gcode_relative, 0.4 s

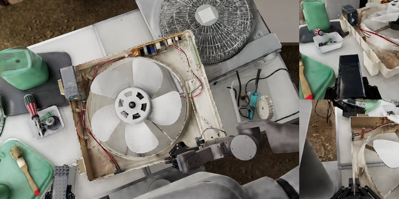R 133 -55 95, 11 77 -63, 99 -10 6, 3. L 168 288 57, 87 -39 -31, -41 -91 0, 47. Camera 151 -1 1017, 19 -7 -98, -36 -93 0

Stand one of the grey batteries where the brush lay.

T1 G91 G1 X0.0 Y0.0 Z0.0 A0.0 B0.0 C0.0 S0.0
T2 G91 G1 X1.0 Y-0.2 Z-3.9 A0.0 B0.0 C0.0 S2.6
